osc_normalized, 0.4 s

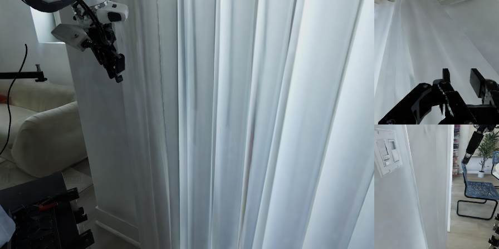R 405 139 364, 26 28 -93, -25 95 21, 30. Camera 188 -580 501, 52 76 -40, 82 -57 -2

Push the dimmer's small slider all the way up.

[0.041, 0.348, 0.051, -0.045, -0.214, -0.066, 1.00]
